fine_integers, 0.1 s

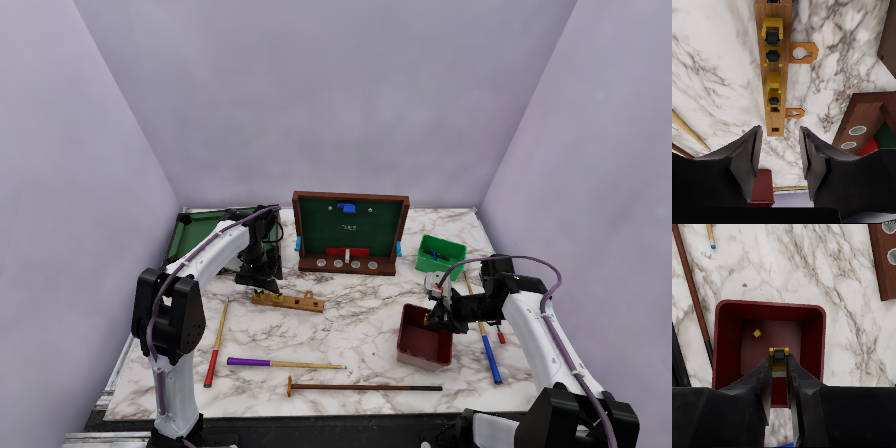R 238 -246 144, 24 72 -66, 97 -24 8, 16. L 375 151 97, 1 -1 -100, 99 -12 2, 37. Camera -96 -5 840, 68 -2 -73, -2 -100 1
23761,-24553,14380,-19513,-15787,-9633,1555,37485,15067,9706,23330,20724,17,3653

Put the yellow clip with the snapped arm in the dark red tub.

24072,-24526,11816,-19583,-15383,-9671,0,37944,15156,8405,23297,20769,263,3646
